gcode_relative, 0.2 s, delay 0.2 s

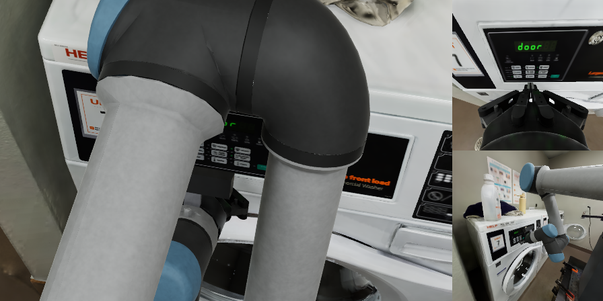R 503 96 -169, 78 -3 -62, -3 -100 1, 1. Camera 10 -24 782, 50 10 -86, 17 -98 -1

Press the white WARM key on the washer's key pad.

G91 G1 X0.9 Y0.5 Z0.0 A0.0 B0.0 C0.0 S0.1
